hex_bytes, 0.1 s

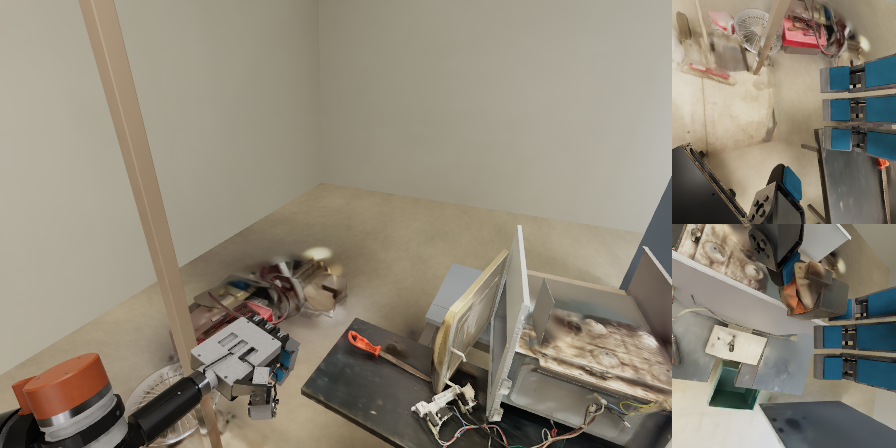R 637 257 470, -5 99 11, -70 5 -71, 35, tips -99 -62 138, -111 -128 142, -68 -118 126, -42 -133 123. L -124 561 418, -9 99 5, 4 -5 100, 41, tips -100 64 136, -102 120 137, -74 133 135, -44 142 127. Base. Camera 675, 0 43 90, 100 -1 0

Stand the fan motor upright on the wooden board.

83D7CF7F7800800800C5F800800800800800800800800800800800800800800800800800800B7B800800800800800800800800800800800800800800800
